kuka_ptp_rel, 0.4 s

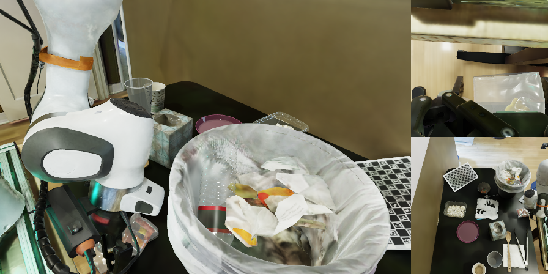R joints -12 31 -23 -166 -19 179 -19, 146 -161 -5, -34 -2 -94, -6 100 0, 84. Camera 126 -487 498, 55 62 -56, 76 -64 5

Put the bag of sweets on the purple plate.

PTP_REL {A1 0.07, A2 0.11, A3 0.18, A4 0.15, A5 0.43, A6 -0.33, A7 0.24}
GRIP(80.3)
